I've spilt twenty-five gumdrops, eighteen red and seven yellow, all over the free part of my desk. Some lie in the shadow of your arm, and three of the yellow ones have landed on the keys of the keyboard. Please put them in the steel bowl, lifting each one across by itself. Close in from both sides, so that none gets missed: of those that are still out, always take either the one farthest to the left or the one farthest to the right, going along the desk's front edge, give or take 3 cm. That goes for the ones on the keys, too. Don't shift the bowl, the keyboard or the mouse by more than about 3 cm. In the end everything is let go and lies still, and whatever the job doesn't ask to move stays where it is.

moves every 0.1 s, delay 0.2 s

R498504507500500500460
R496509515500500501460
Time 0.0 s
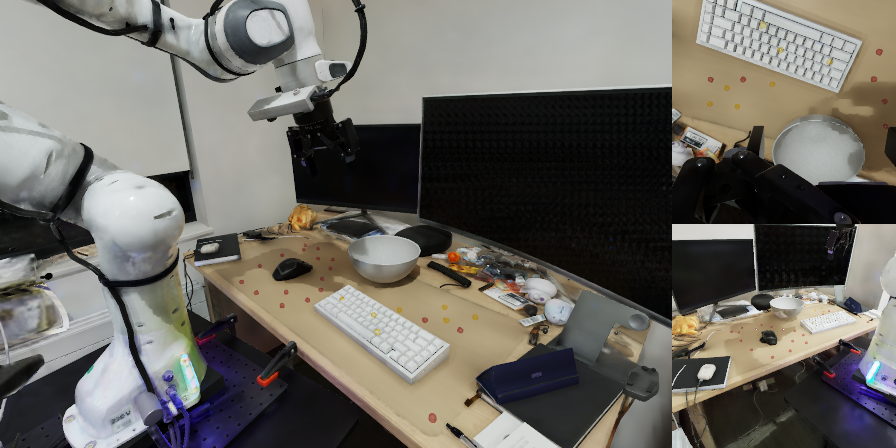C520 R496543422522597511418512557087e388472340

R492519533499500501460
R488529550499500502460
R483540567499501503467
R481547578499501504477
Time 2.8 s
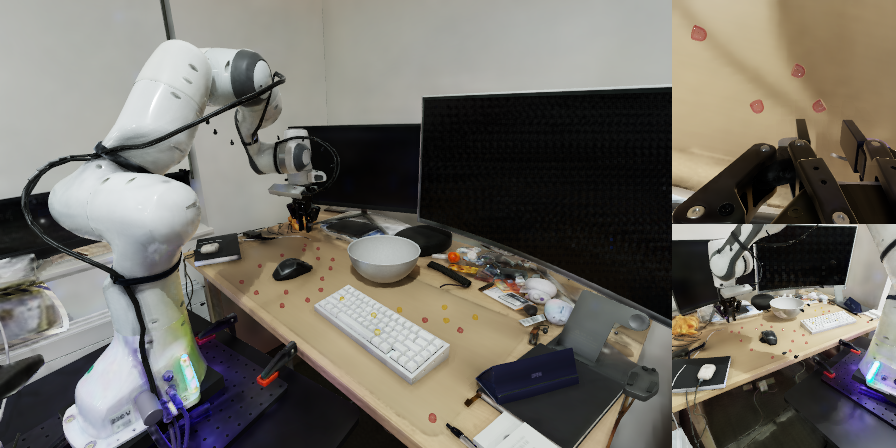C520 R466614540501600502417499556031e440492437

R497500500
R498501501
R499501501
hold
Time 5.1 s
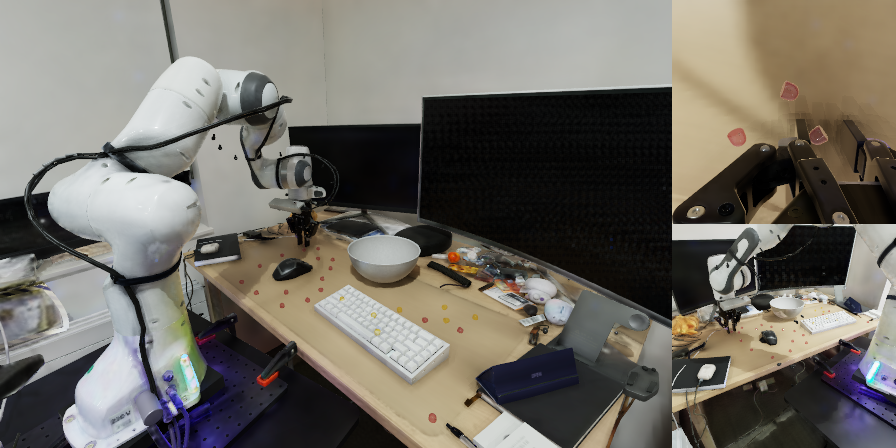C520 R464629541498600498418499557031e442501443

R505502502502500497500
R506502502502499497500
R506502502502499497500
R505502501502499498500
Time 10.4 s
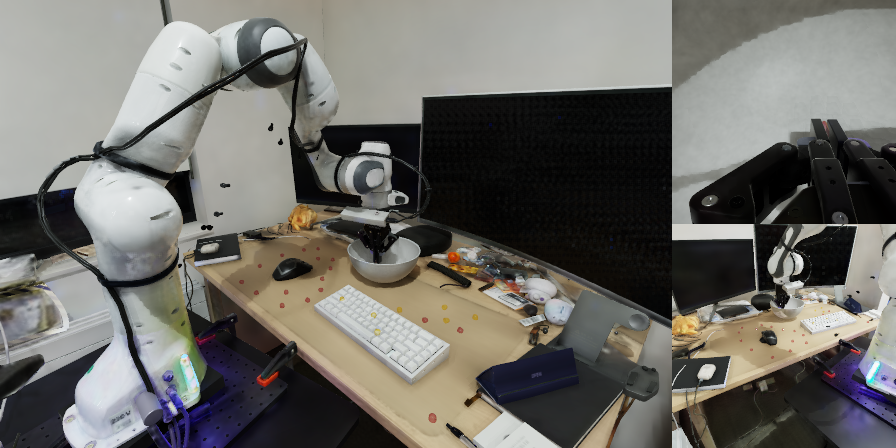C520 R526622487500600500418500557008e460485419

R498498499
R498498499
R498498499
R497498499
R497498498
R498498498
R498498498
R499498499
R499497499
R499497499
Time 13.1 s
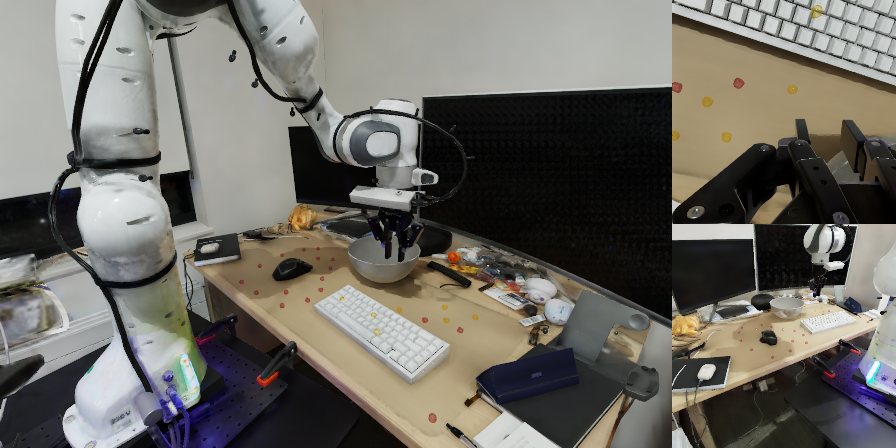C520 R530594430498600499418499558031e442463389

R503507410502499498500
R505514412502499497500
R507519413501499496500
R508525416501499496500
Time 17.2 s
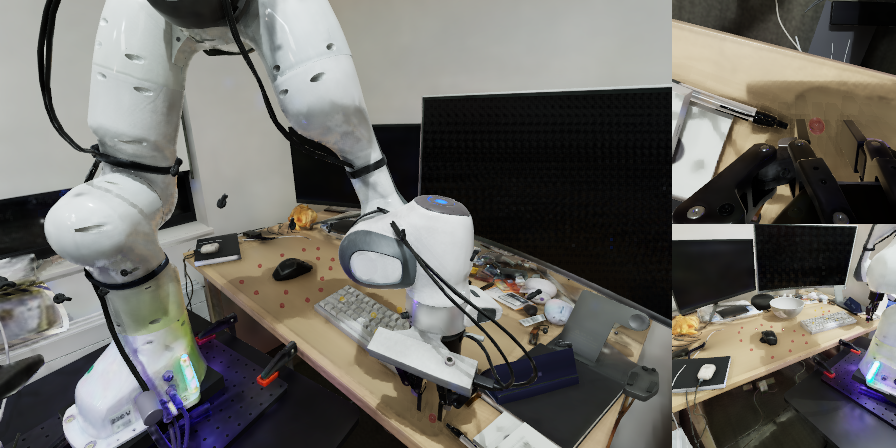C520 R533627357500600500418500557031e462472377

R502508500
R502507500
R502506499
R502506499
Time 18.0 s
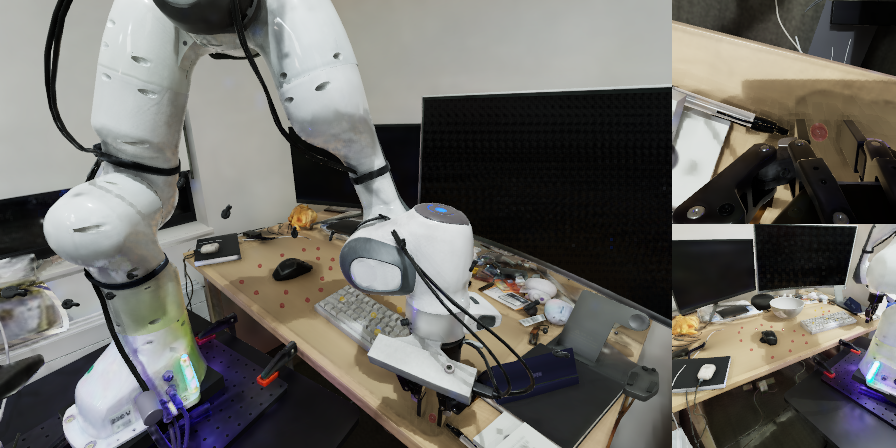C520 R533629357500600500418500557031e465474377

R501500500500500500469
R500499500500500500473
R499499501500500500482
R499499501500500500491
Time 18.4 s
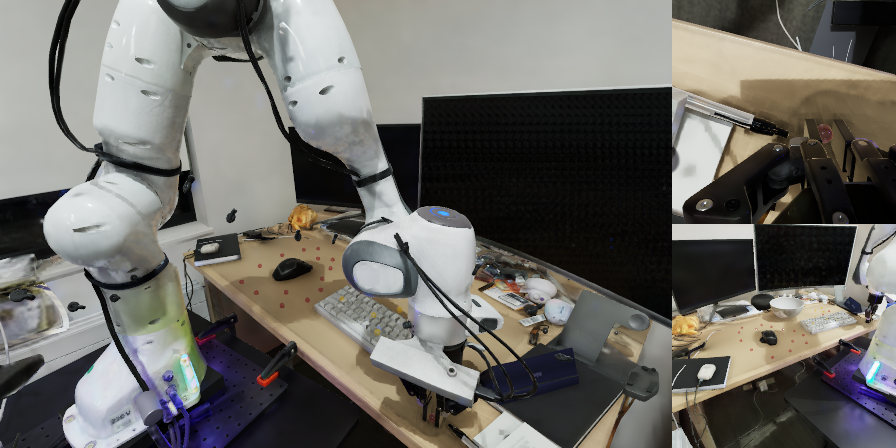C520 R534630356500600500418500557008e466475377

R499499501500500500493
R499499501500500500493
R499499501500500500493
R499499501
R499499501
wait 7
R499491502
R498484503
R498468514
R496455523
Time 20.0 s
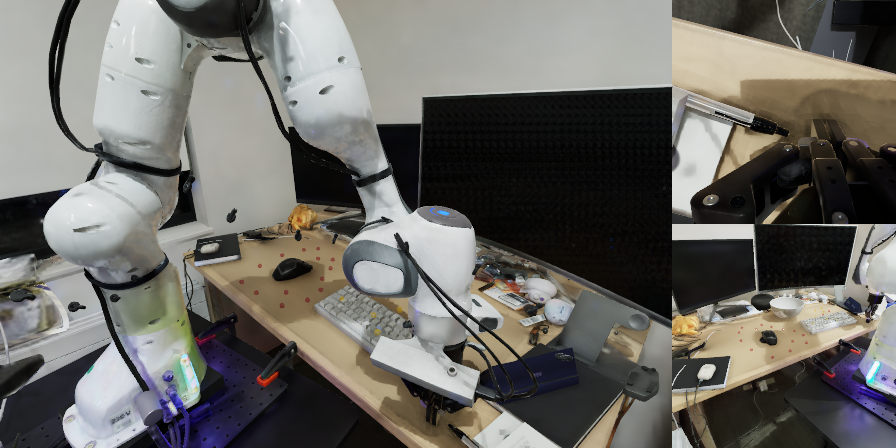C520 R534629357501600500418501557007e464474378

R493445542
R491439557
R488441570
R487446575
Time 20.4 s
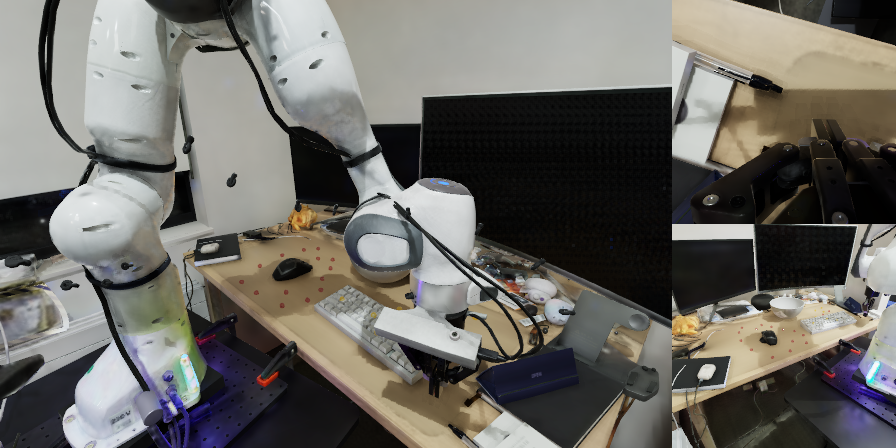C520 R536617367501600500417501556007e456469379

R487454576
R488461576
R489468577499502502493
R492472578499502502493
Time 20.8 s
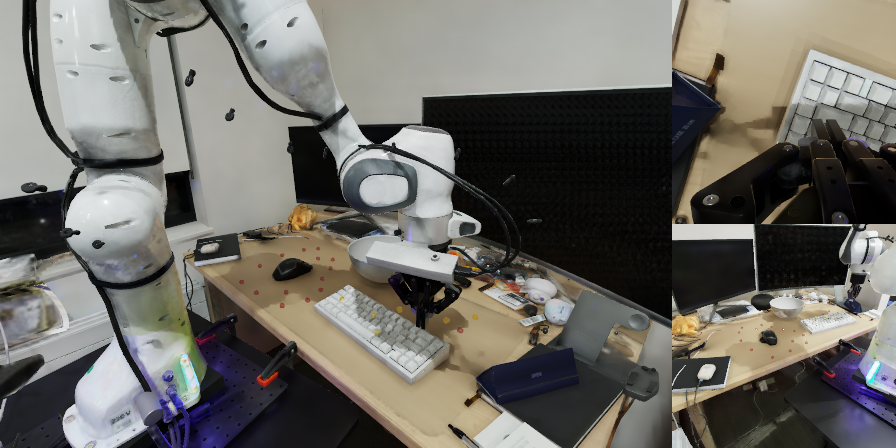C520 R534602392502600501417501556007e443463381

R496477580498502502493
R499481581498502502493
R501488582497502502493
R503495582497502502493
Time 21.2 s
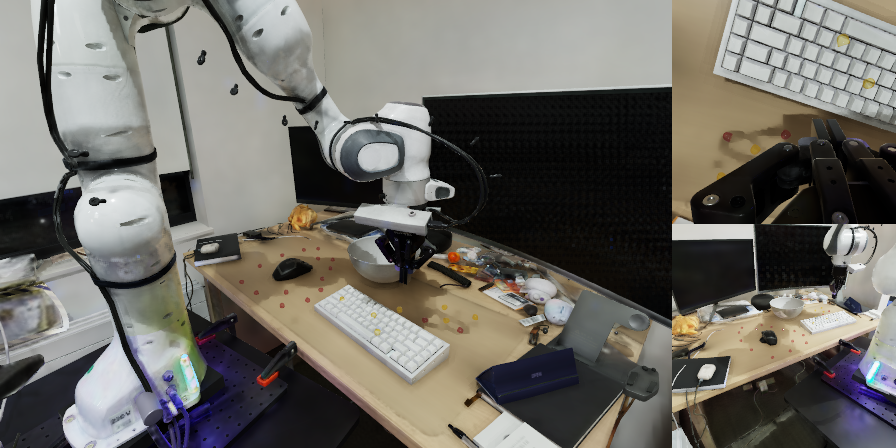C520 R531594418501600503417499556007e439462384

R505507582496502502493
R507517583496502502493
R508532580496502502493
R509545577496502502493
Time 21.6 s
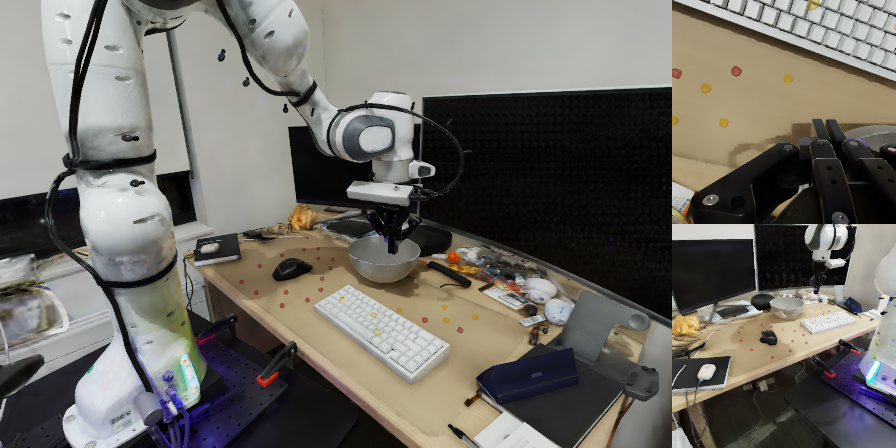C520 R529592444502600504417499555007e441464392

R510558563496503502493
R512567552497503501493
R514567535497502500493
R514563522498502500493
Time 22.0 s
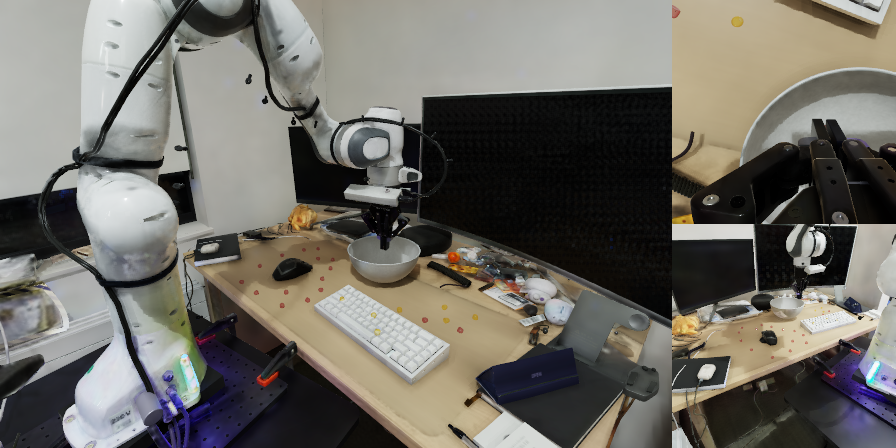C520 R527603465500600502417499556007e450471403

R513550512
R511538507
R509523505
R508513505
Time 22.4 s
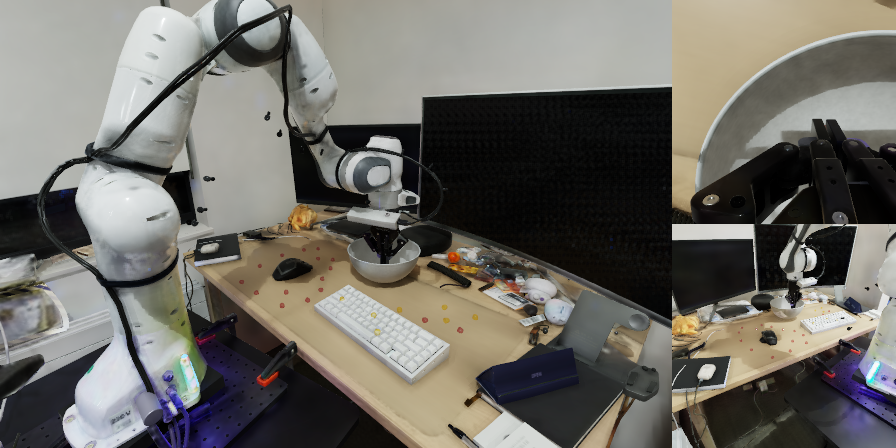C520 R529619469499600501417499555007e457478411

R507507504
R506506503
R505506502
R504507502
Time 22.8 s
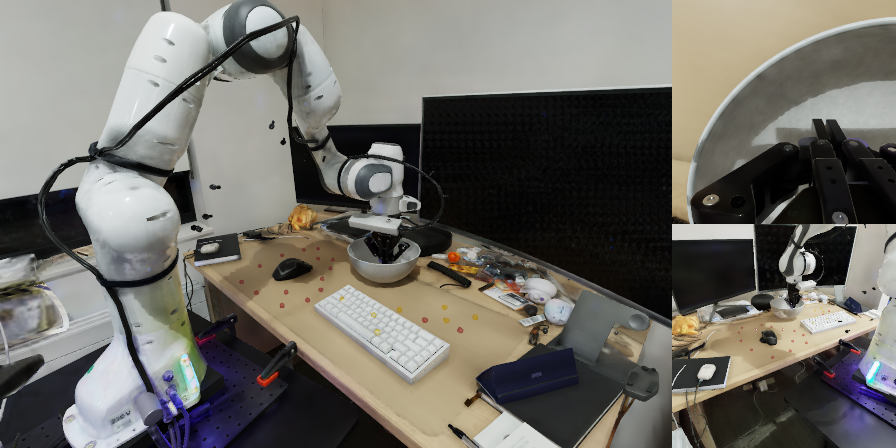C520 R530620470500600501417499556007e459481413

R503507501
R503506501
R502504500
R502502500
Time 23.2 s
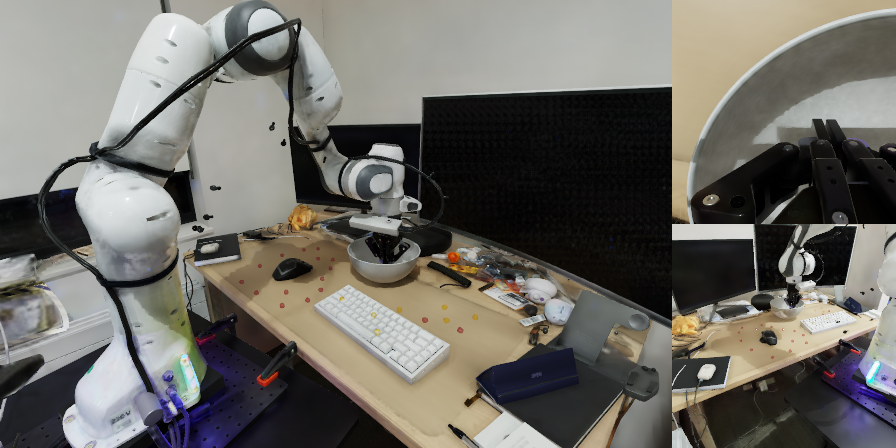C520 R530622471499600501418499557007e460481413

hold
hold
R500498499
R500498499
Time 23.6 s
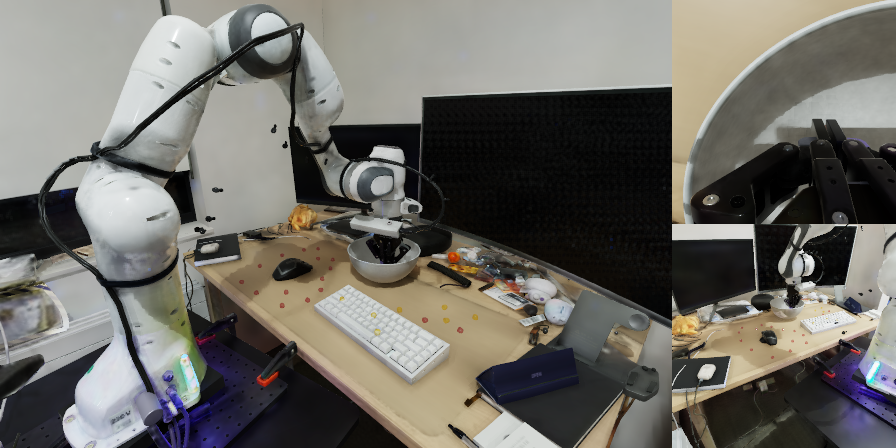C520 R531622471499600501418499557007e460482414

R499498499
R499499499
R499499499
R499499499
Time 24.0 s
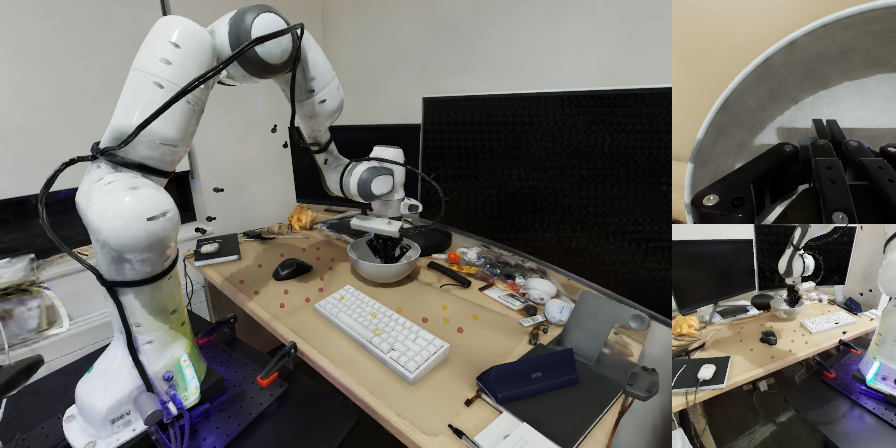C520 R531622471500600500418500557007e460482414

R499499499
R499498499500500500524
R499498499500500500524
R497490500500500500523
R494482501500500500513
R483464508
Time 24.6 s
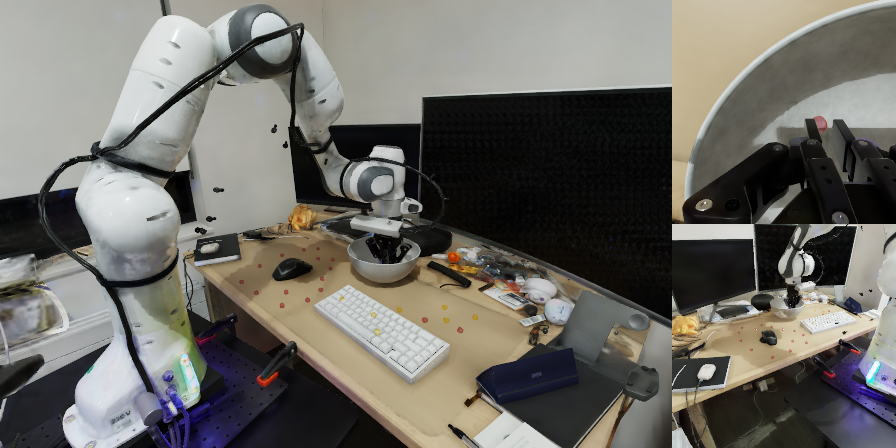C520 R531622471500600500418500557027e460482414

R471449513
R449441523
R432440529
R417451535
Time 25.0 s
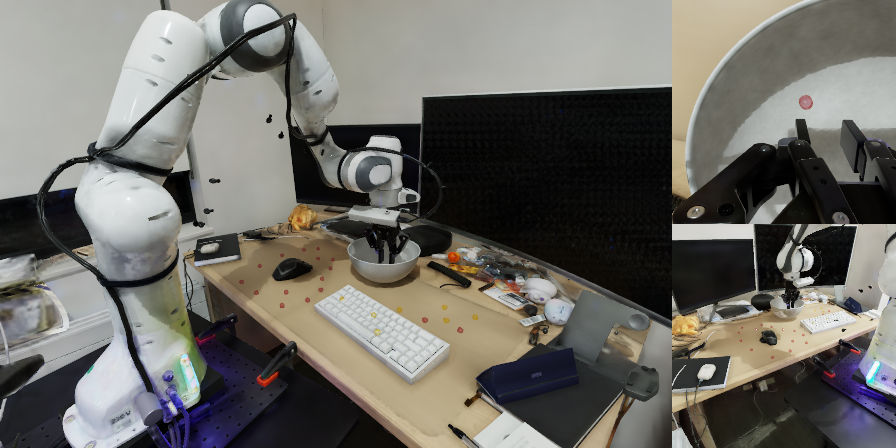C520 R526609478501600501418500557031e453476412

R410464537
R408481537
R410493537
R413506536
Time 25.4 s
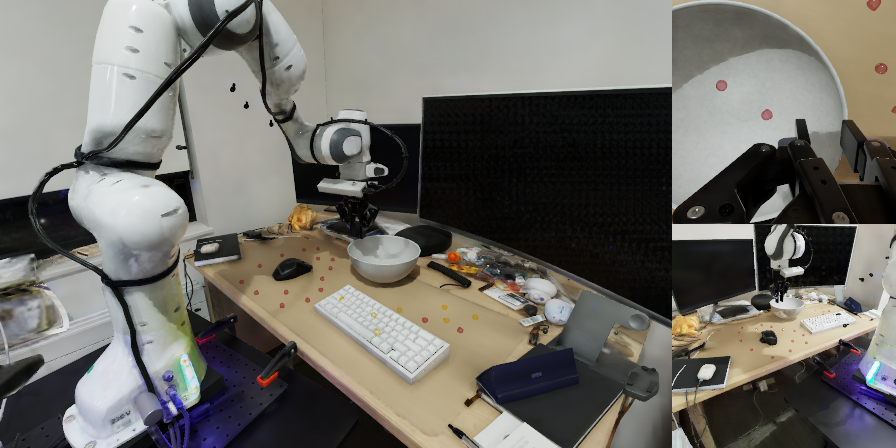C520 R500598493501600502418500557031e442470410

R416514537
R419522538
R422530541
R429539542
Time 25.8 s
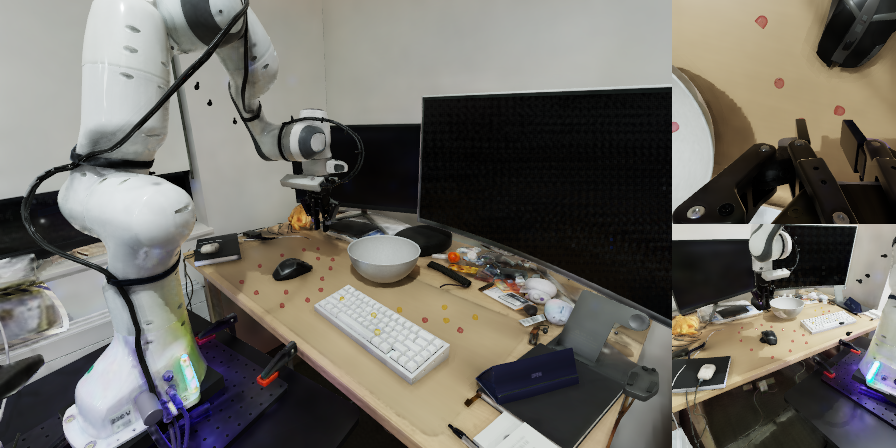C520 R477600503500600500418500557031e436470413

R435545542
R448545538
R459543535
R473536528
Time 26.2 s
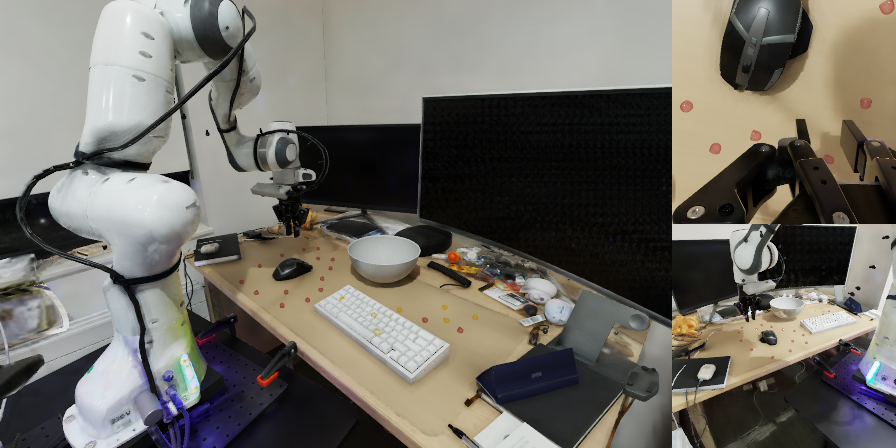C520 R453611514500600500418500557031e433475422

R482529522
R492518516
R498511511
R500506508
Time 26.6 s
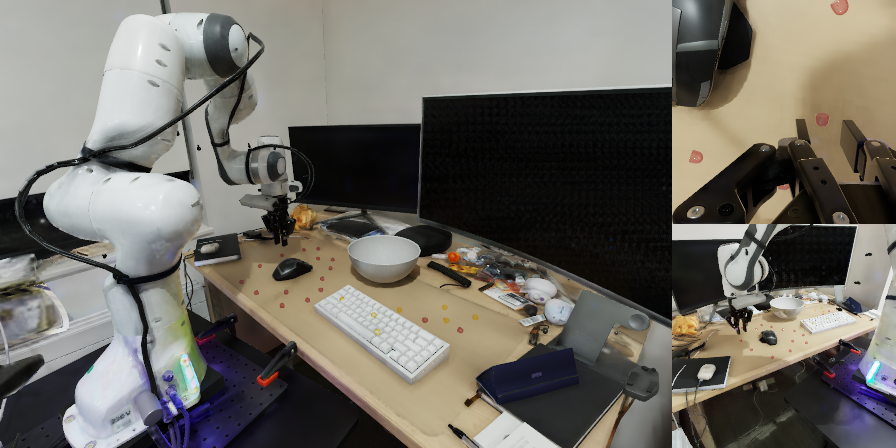C520 R447619519500600500418500557031e432479428

R501504506
R500504505
R500504504
R500504504
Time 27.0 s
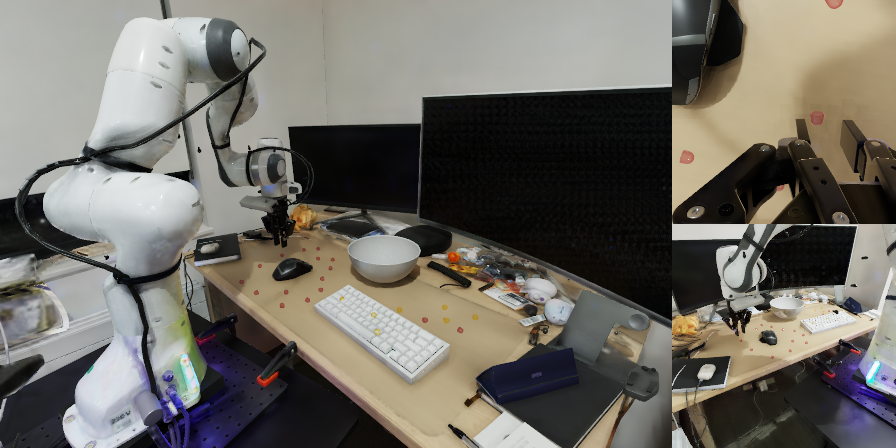C520 R447619520500600500418500557031e432480430

R500504503
R500503502
hold
hold
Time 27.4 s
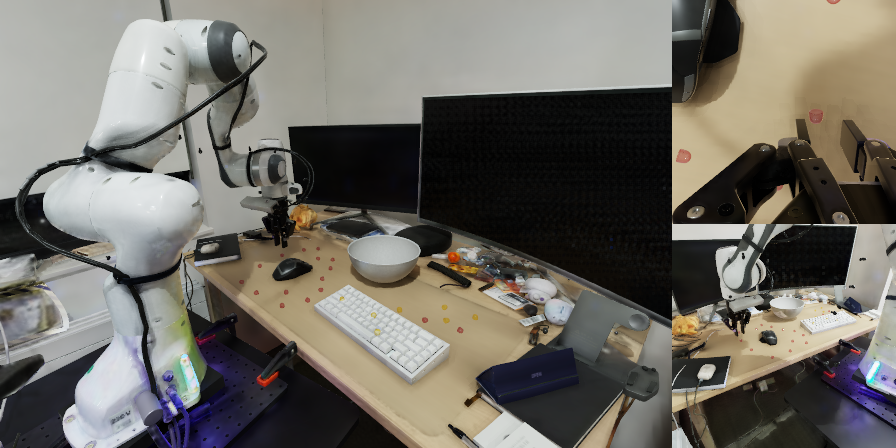C520 R447620521500600500418500557031e432481430

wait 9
R500503500
R500508501
R500515501
R500522502
R500524501
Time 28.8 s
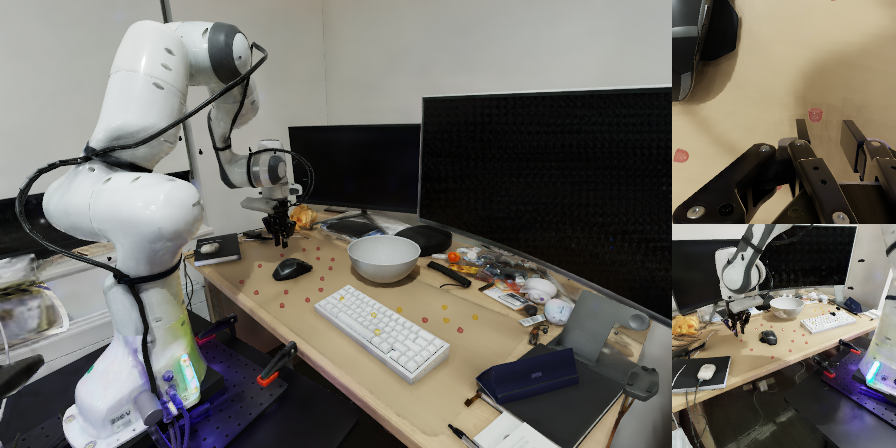C520 R447621521500600500418500557031e432482431

R500524501
R500519501
R500513500
R501508501
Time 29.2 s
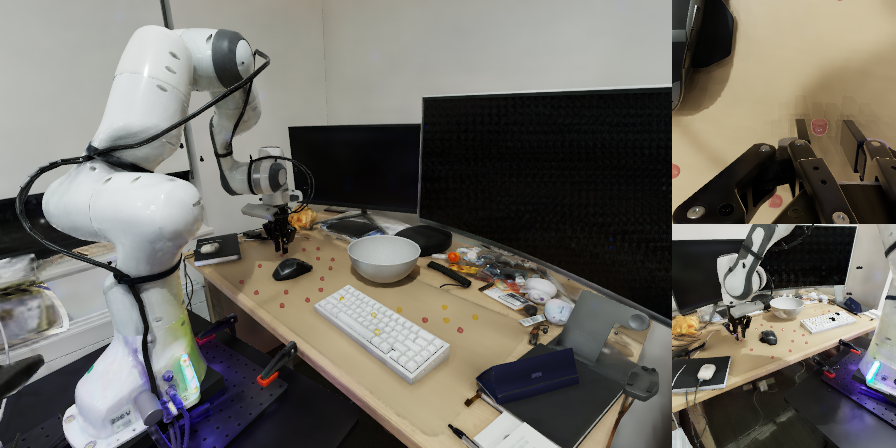C520 R446627520500600500418500557031e433484433

R501504502
R501503502
R501503502
R501503502
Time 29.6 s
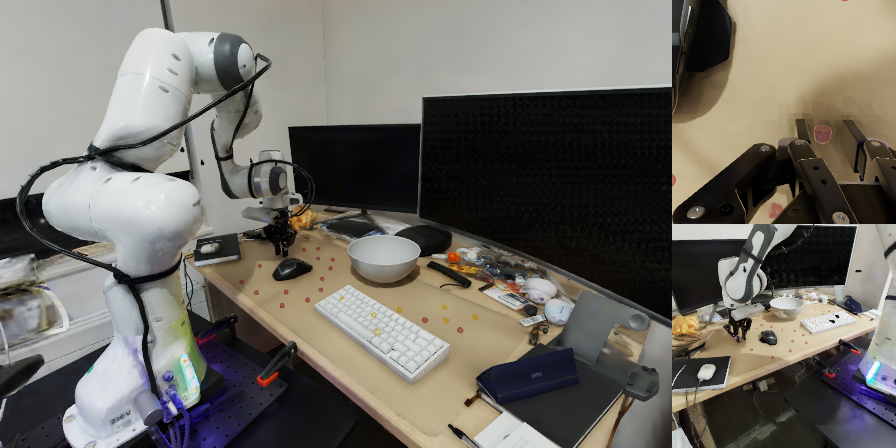C520 R447628520500600500418500557031e433485434

R501503502
R500502502
R500502501
R500501501500500500469
R500501500500500500469
R500500500500500500472
